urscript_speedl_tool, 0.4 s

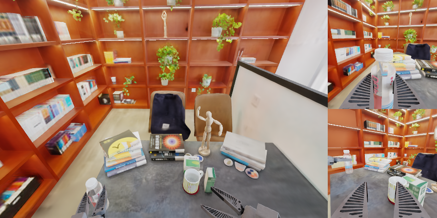R 174 568 272, -73 20 65, 66 0 75, 76. L -291 579 307, -25 18 95, 97 0 25, 54. Base. Camera 716, -1 50 86, 100 1 0

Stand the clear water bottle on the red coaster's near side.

speedl(in_tool([0.000, 0.000, 0.000, 0.00, 0.00, 0.00]), a=5) # right
rq_move(89) # right
speedl(in_tool([0.003, 0.004, 0.001, 0.00, 0.00, 0.00]), a=5) # left
rq_move(162) # left
set_base([0.000, 0.000, 0.000])
